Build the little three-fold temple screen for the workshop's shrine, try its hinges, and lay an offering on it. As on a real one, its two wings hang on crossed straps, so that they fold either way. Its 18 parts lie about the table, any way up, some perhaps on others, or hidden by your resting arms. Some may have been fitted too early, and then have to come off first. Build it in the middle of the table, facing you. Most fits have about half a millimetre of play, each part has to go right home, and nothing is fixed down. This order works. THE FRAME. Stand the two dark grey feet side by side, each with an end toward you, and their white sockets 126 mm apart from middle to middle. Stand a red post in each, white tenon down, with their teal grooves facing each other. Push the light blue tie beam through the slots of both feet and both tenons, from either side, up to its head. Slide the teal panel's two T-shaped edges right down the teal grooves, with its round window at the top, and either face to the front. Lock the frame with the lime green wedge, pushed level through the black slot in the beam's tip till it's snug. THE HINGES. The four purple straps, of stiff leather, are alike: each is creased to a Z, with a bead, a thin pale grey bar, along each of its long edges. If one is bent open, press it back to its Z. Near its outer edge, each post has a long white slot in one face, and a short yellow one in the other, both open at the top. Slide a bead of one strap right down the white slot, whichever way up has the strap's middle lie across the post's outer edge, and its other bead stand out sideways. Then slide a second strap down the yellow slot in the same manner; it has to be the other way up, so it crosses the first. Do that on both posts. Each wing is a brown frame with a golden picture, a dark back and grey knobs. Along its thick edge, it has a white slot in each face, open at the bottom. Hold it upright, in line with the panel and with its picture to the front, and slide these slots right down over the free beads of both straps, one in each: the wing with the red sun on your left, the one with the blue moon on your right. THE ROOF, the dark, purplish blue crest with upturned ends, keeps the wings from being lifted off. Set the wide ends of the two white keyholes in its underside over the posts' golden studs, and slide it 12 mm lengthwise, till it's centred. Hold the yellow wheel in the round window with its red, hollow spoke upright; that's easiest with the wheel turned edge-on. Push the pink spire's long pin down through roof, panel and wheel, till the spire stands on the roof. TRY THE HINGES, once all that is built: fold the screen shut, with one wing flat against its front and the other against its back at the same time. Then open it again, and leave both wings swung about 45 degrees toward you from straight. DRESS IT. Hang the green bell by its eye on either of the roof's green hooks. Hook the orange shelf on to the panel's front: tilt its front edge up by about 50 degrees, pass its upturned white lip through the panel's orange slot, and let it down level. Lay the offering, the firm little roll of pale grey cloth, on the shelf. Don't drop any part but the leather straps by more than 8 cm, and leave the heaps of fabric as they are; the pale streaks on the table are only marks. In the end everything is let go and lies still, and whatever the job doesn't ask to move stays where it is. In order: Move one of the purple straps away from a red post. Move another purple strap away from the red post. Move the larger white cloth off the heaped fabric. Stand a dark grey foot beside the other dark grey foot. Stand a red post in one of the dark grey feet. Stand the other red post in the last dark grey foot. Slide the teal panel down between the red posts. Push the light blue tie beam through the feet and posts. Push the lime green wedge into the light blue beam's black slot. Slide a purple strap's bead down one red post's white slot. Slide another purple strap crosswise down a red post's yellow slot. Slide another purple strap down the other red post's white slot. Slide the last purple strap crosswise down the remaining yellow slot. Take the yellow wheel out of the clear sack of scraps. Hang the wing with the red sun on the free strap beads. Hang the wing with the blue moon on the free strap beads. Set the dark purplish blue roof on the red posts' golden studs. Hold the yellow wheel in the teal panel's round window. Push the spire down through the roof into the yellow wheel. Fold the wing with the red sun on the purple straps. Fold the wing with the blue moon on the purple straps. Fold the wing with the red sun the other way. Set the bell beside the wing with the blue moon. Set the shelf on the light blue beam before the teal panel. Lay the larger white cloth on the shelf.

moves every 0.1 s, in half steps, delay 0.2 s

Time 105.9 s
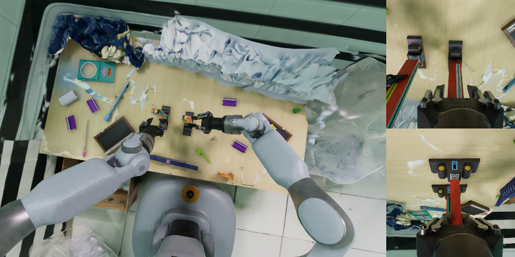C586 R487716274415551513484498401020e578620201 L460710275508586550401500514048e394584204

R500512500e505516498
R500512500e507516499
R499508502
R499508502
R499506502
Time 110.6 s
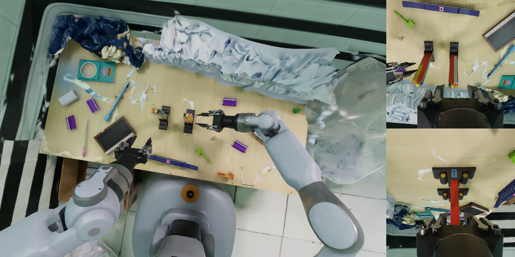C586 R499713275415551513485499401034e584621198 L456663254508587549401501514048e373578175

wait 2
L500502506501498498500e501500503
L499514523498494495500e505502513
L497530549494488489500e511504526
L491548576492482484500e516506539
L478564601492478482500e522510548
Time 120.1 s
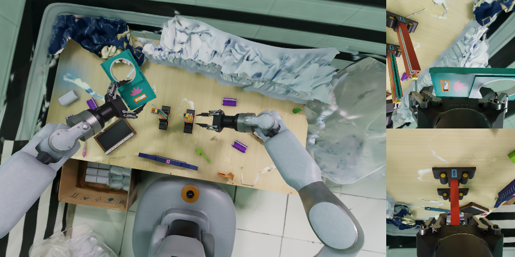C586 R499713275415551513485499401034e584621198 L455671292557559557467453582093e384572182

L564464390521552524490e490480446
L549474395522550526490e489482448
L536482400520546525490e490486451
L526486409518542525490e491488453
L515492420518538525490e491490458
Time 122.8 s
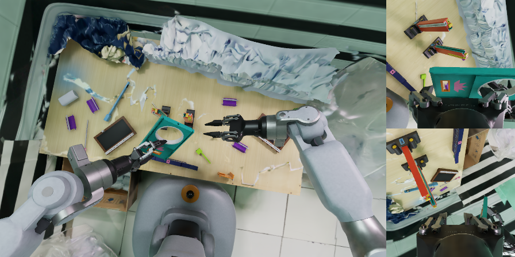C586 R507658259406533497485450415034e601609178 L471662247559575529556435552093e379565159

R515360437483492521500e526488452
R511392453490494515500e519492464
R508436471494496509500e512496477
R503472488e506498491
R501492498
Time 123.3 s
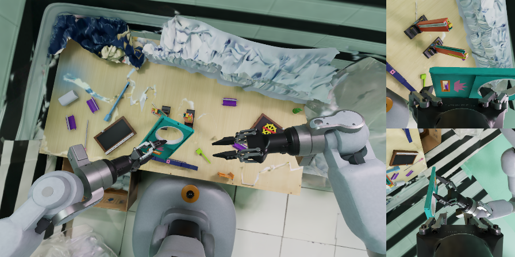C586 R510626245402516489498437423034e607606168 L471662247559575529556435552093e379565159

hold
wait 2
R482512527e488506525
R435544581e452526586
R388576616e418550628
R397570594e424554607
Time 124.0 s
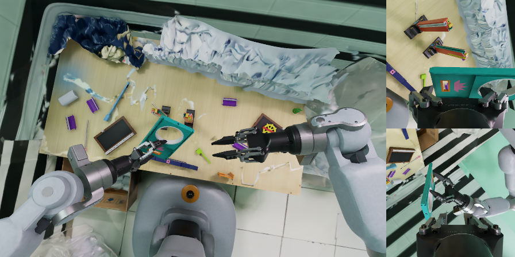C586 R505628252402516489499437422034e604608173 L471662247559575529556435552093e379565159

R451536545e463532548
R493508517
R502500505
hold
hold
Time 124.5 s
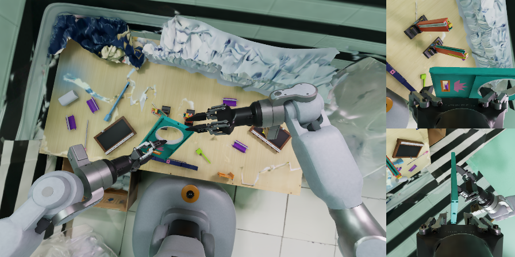C586 R492637264402516488499436423034e594615188 L471662247559575529556435552093e379565159

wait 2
R492504499500500500494
R484504498500500500494
R476504495
R474502494
R476502495
R484500496e495486502
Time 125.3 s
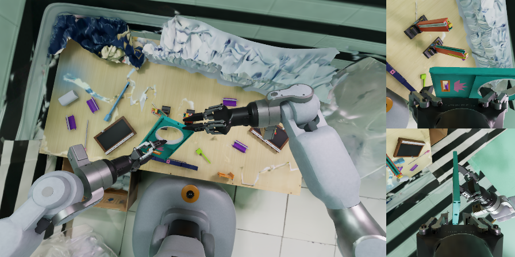C586 R489638264402516489498437423029e594614189 L471662247559575529556435552093e379565159

R487500495e493484501
R489504495
R486502497
R486500497
R487500495
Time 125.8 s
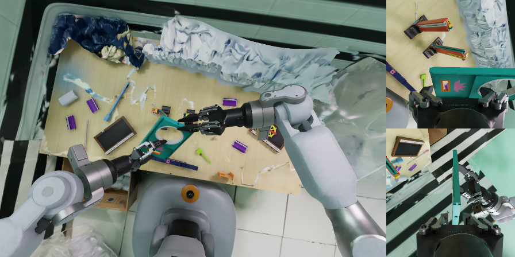C586 R486638264402516489498437423029e592613189 L471662247559575529556435552093e379565159

R489500495
R491500496
R493498497500500500472e496488500
R494498498500500500472e496488500
R497502497500500500483
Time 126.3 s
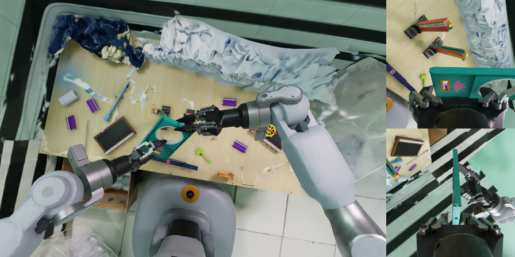C586 R484638263402515489499437423017e592613190 L471662247559575529556435552093e379565159

R498502499500500500487
R498502499500500500487
R498500499500500500487
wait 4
L500498500500500500514
L500498500500500500510
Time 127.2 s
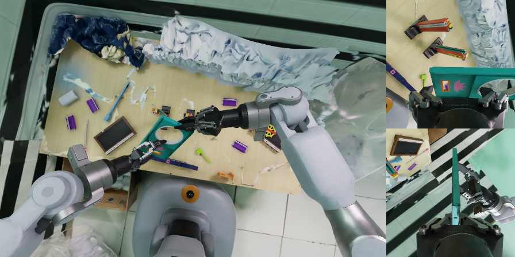C586 R484638263402515489498437423014e592612190 L471662247559575529556435552093e379565158

L498498499500500500508
L496498498
L478474491
L458452481
L471462492
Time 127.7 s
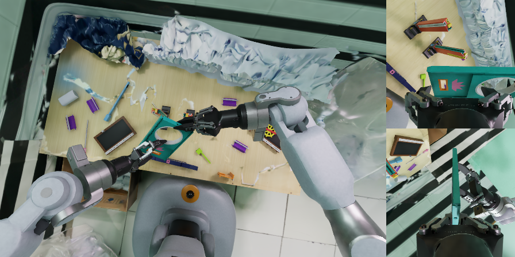C586 R483639263402516489498437423014e592612190 L469660246559575529556436552102e379565157

L488488502
L496502498
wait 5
R488510504509498489490e486482507
R461528521533494462490e454438518
R443536546561492436490e414390521
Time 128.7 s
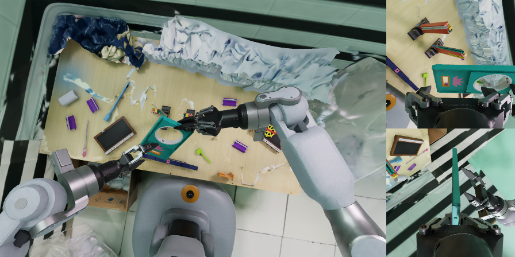C586 R483640263402519489497438421014e588607190 L466655245559575530556435552102e376566151

R450518570578490424490e390362509
R476494579577490428490e391370492
R493476560554494453490e422410485
R499482528521498480490e465460490
R503500508504500495490
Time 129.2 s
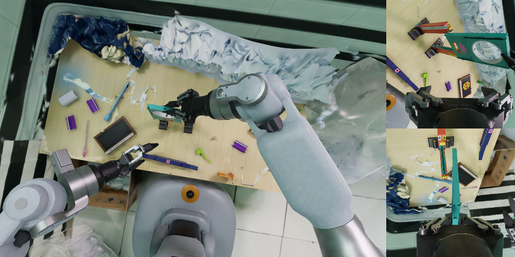C586 R473644278428569510485498401014e571586192 L466655245559575529556435552102e376566151

R501504503
R500504500
R500504500
R500504500
hold
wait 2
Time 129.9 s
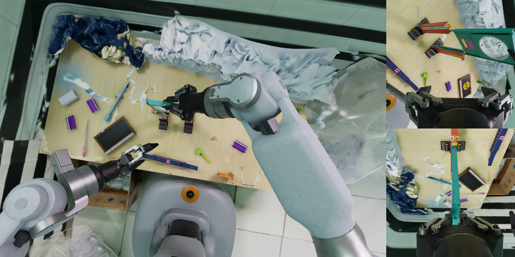C586 R474644279430570511485500401014e567582191 L466655245559575529556435552102e376566151

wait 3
R500504500
R500510500
R500512500
R500512500
R498510499e510518506
R498510499e512520507
R494504498
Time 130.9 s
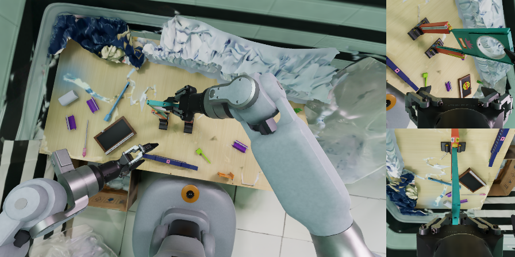C586 R474647279431571512484501401014e568583192 L466655245559575529556435552102e376566151

R497508497
R499512497
R499512497
R502512496
R502512496
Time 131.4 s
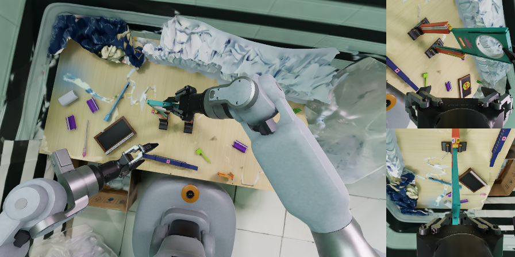C586 R474647279430570512484501401014e570585192 L466655245559575529556435552102e376566151

R502510496
R501510498
R501512498
R501510498
R501510498
R501510498
R501510498
R501510498
R501510498
R501510498
R501510498
R501496498
R500482500500500500490
R499484502
R499488502
R498492499
R498492499
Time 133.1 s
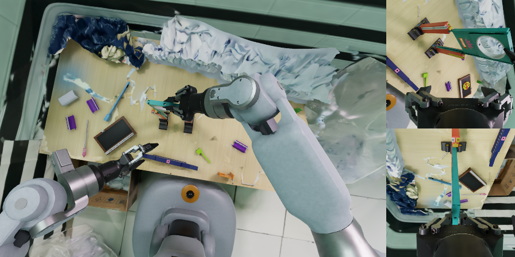C586 R474646279430570512484501401014e570585192 L466655245559575529556435552102e376566151

R498492499
R498492499
R498494499
R497496501
hold
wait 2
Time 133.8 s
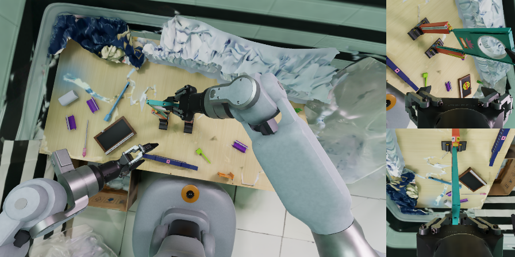C586 R474645279430570512485501401014e569585192 L466655245559575529556435552102e376566151

hold
R501502498
R500504496497500501490
R499504497
R501504498
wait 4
R502506501
R502510501
R500512500
R500512500
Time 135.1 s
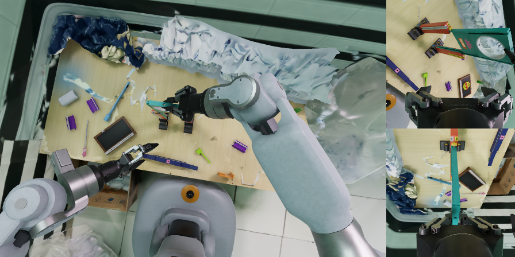C586 R474646279429570511484500401014e570586192 L466655245559575529556435552102e376566151

R502508501
R502508501e509516506
R501510503e510518506
R498506499
hold
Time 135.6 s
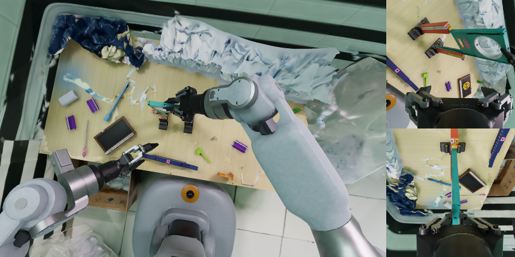C586 R474648279429570511485500401014e571587193 L466655245559575529556435552102e376566151

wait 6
R500502500
R500510500
R500520500
R500524500
R500524500
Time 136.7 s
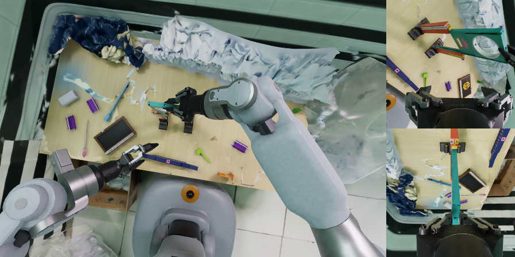C586 R474650279429570511484500401014e572589193 L466655245559575529556435552102e376566151

R500524500
R501524498
R501526498
R500524500e510520506
R500524500e510522506
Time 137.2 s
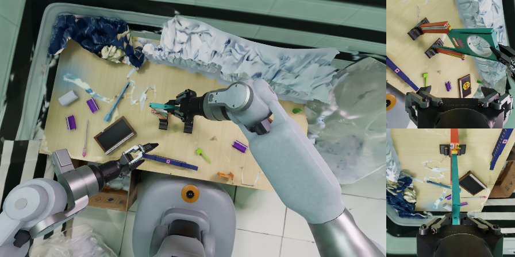C586 R474656279429570511484500401014e573591194 L466655245559575529556435552102e376566151

R498522499
R499544497
R498566499
R501554498
R503558497
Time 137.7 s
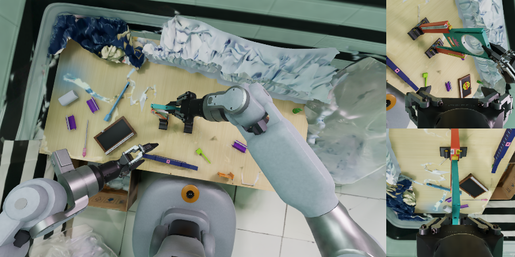C586 R473664279429569511484500401014e574596196 L466655245559575529556435552102e376566151

R500564500
R502554496
R503554497
R500554500
R501556498
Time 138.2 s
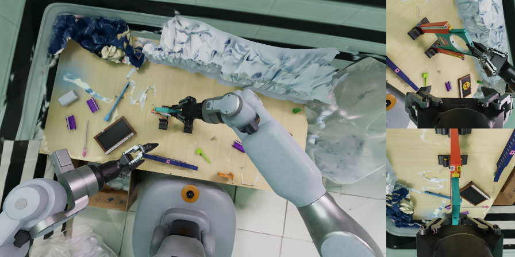C586 R473677279429569511485500401014e575602198 L466655245559575529556435552102e376566151

R501544498
R501536498
R501532498e504524506
R499528497e505524504
R498520499
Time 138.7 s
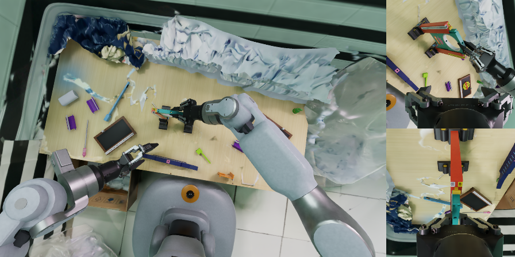C586 R474687279429570511485500401014e575606200 L466655245559575529556435552102e376566151

R500516500
R500512500
R500512500
R500508500
R500506500
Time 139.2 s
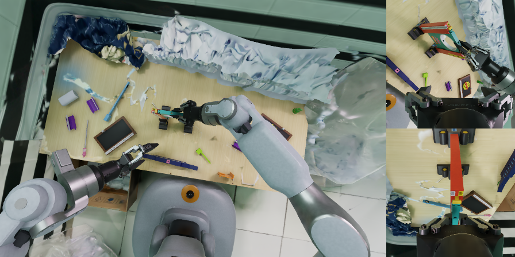C586 R474691279429570511484500401014e575610201 L466655245559575529556435552102e376566151

R500506500
R500506500
R500506500
R498506499
R498506499
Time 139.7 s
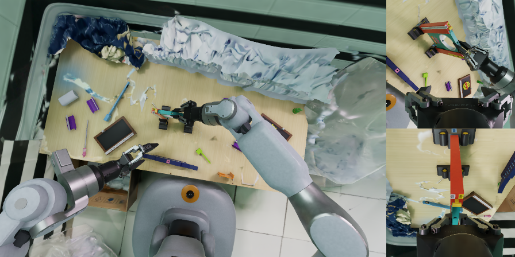C586 R474692279429570511484500401014e575610201 L466655245559575529556435552102e376566151

R500504500e504512502
R500504500e504512502
R500504500
R501504498
R501504498
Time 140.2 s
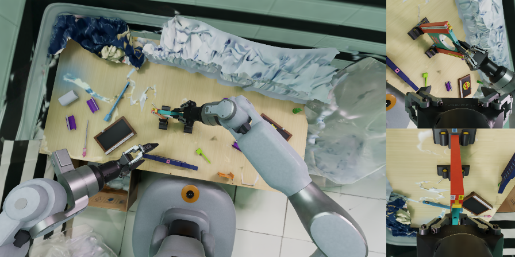C586 R474692279429570511485500401014e576612201 L466655245559575529556435552102e376566151

R501504498
R501504498
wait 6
R500502500500500500515
R500500500500500500515
R502498501500500500512
R501490503
R517472500
R536456497
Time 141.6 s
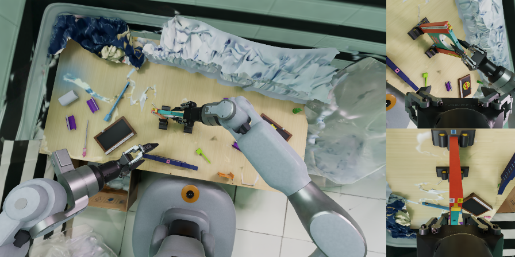C586 R474694279429570511484499401027e577611200 L466655245559575529556435552102e376566151

R543446500
R541448500
R522466498
R507482503
R498492499
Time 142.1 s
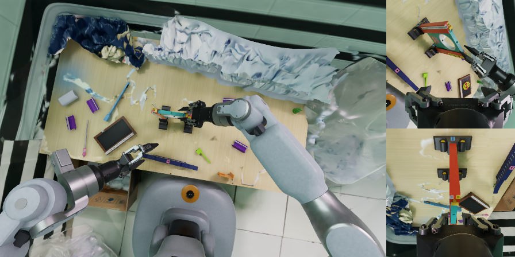C586 R483685278429570511484500401027e581608197 L466655245559575529556435552102e376566151

R497492501
R497490501
R499490502
R499492502
R497496501
R499496502
hold
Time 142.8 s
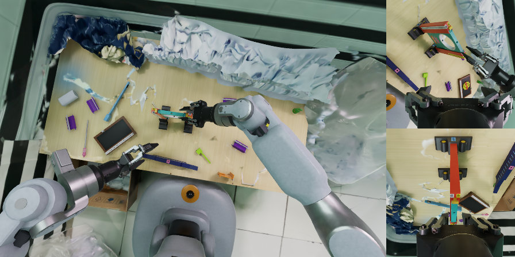C586 R483684278429570511484500401027e582607196 L466655245559575529556435552102e376566152

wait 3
L499502513499496497500e500502506
L493504543493482491500e500504526
L483514584485462483500e499510551
L464532621479446478500e498520575
L437558645471432475500e497530592
L403592655464422477500e497542602
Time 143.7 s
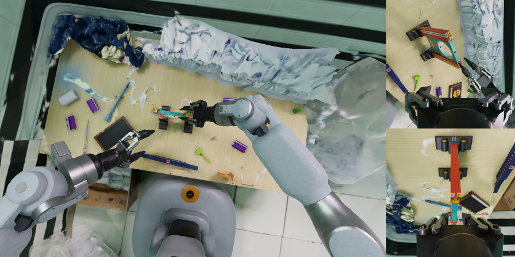C586 R483684278429570511484500401027e582607196 L462658260559571537533436570102e376570161

L368632645457414483500e496556606
L339668620453408487500e495568602
L321692578449410492500e492578594
L314704532447414498500e493582581
L321696494450420501500e492582568
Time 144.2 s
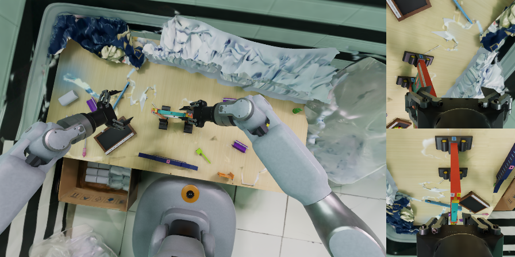C586 R483684278429570511484500401027e582607196 L427694291535581546457470585102e375583184

L341676461454430503500e492576553
L367646446459444505500e493566538
L403606447470460505500e494552526
L444558468484476502500e497530514
L479522489493490501500e500512506
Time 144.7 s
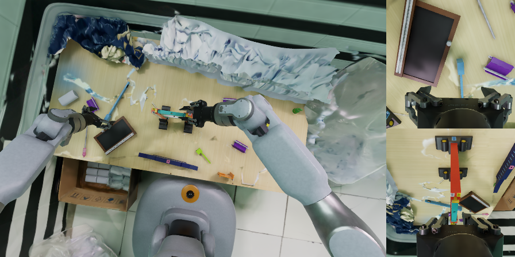C586 R483684278429570511484500401027e582607196 L390735280512596524415497553102e373599197

L493504501
hold
hold
hold
hold
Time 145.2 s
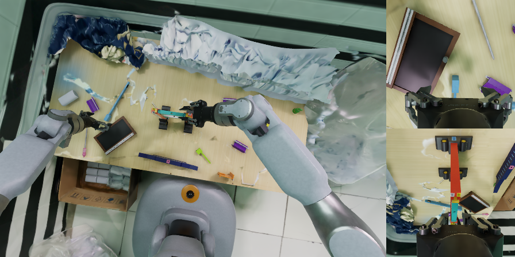C586 R483684278429570511484500401027e582607196 L388738279510597521413498549102e373603198

L501508503502500501460
L503516503500500500460
L504512500500502500460
L501502503500502500460
L503510503501500498469
L502518505500500500483
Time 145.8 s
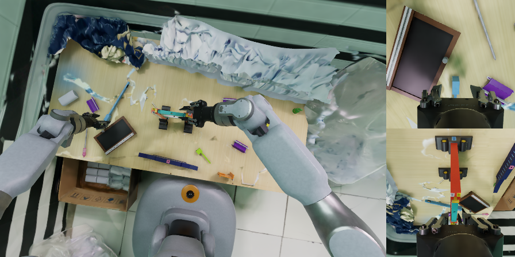C586 R483684278429570511484500401027e582607196 L388740279510597521413498550047e374604200

L501520503500500500495e518502518
L500510504e517496516
L496510500
L497512501
L501512503
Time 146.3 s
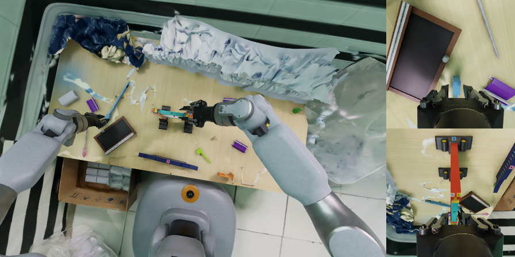C586 R483684278429570511484500401027e582607196 L389743280511597522413498550031e376605202

L503508503
L501508503
L500510504
L501506503
L501502503500500500470
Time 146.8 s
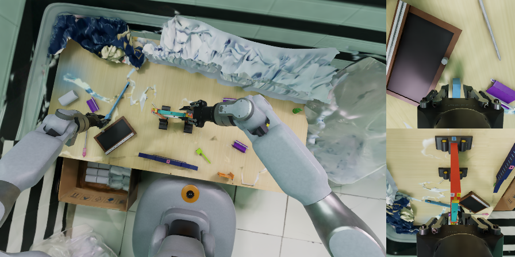C586 R483684278429570511484500401027e582607196 L389746281511597522413498550031e377606204

L501500503500500500470
L502500501500500500482
L500500500500500500485
L500500500500500500485
L500500500500500500485
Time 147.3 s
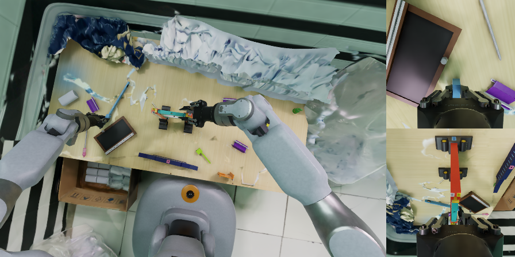C586 R483684278429570511484500401027e582607196 L389746281510597522413498550016e376606203

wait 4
L500478500e494490489
L500440500e481474468
L500430504e478470463
L506458507e489484480
L504490502
hold
hold
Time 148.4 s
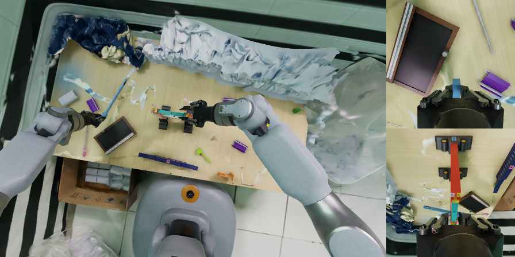C586 R483684278429570511484500401027e581607196 L389736281510597522413498550016e374602199

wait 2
R495498502e498498499
R481488510501508503500e493492501
R466478521502516505500e488484502
R454474522501520503500e481478503
R449474525499524502500e476472505
R447472524500528500500e472468504
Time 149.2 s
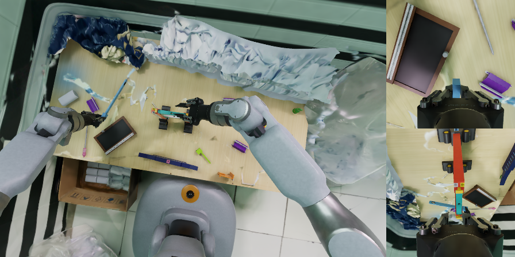C586 R477680282429568520474500404027e579604196 L389736281510597522413498550016e374602199

R456482519498532495500e469464502
R465490507495532491500e465460501
R477502497495530487500e466460499
R489512489494528483500e464460498
R500520478491526479500e465462496
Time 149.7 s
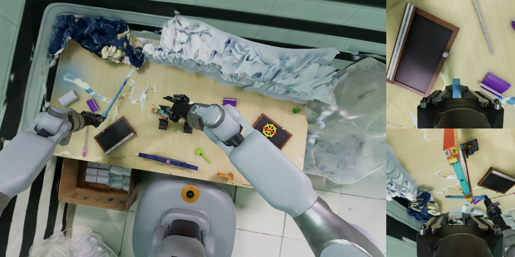C586 R467675288440571538446499416027e571596197 L389736281510597522413498550016e374602199

R511524472492524477500e467466495
R519524469494520478500e473470493
R520522467495514481500e478474495
R517516474495510485500e483482495
R511510483496504490500e488490497
